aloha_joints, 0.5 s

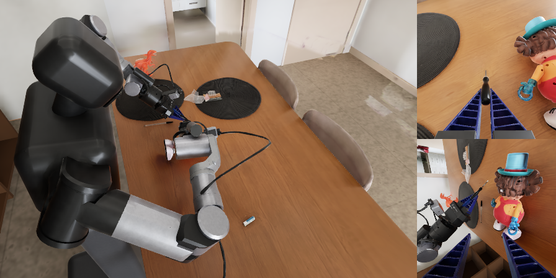R joints -63 -39 60 -112 -67 42 -7, 321 152 186, 15 80 -59, -3 -59 -81, 56. L joints -61 101 -108 -112 101 -19 111, 371 368 86, 69 -31 -66, -46 -89 -7, 15. Camera 147 -581 931, 24 65 -72, 93 -36 -1
[-1.056, 1.762, -1.892, -1.960, 1.755, -0.324, 1.930, 0.14, -1.100, -0.674, 1.043, -1.948, -1.176, 0.733, -0.117, 0.54]

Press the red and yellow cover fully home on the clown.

[-0.827, 1.617, -1.744, -1.813, 1.783, -0.452, 1.852, 0.00, -1.100, -0.674, 1.043, -1.948, -1.176, 0.733, -0.117, 0.54]
